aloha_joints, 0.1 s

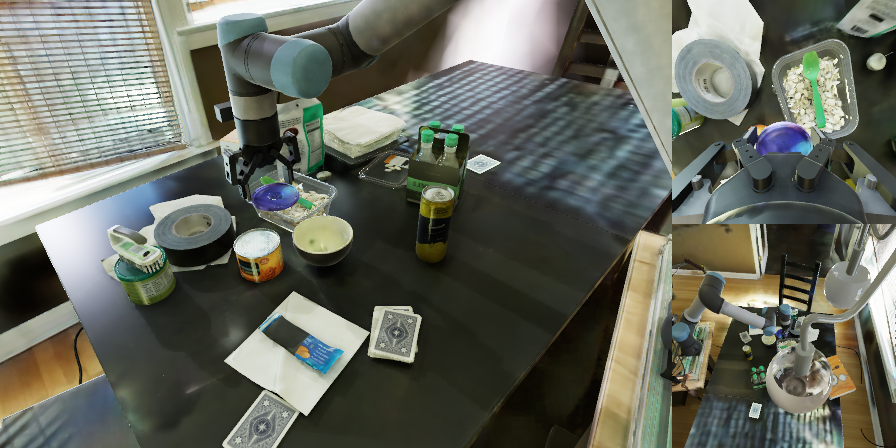R joints -186 -49 83 -124 -90 12, 716 58 118, 1 0 -100, -31 -95 0, 82. Camera 198 498 525, 50 -62 -60, -80 -60 -4
[-3.248, -0.863, 1.443, -2.158, -1.570, 0.206, 0.96]

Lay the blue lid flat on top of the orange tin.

[-3.149, -0.832, 1.465, -2.203, -1.570, 0.261, 0.84]
